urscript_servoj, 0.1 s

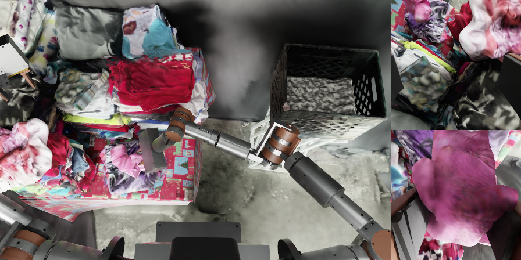R joints -22 111 30 -47 61 71 143, 342 225 217, -3 51 -86, -96 -25 -12, 37. L joints -61 41 51 -68 -136 113 128, 451 533 551, -22 -13 -97, -50 87 0, 71. Camera 54 13 1268, 36 1 -93, 1 -100 0
servoj([-0.3894, 1.9359, 0.5277, -0.8246, 1.0603, 1.2376, 2.4912]) # right
rq_move(125) # right
servoj([-1.0587, 0.7181, 0.8965, -1.1845, -2.3786, 1.9689, 2.2317]) # left
rq_move(2) # left

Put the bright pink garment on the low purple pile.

servoj([-0.3921, 1.9391, 0.5267, -0.8176, 1.0592, 1.2364, 2.4837]) # right
rq_move(255) # right
rq_move(0) # left
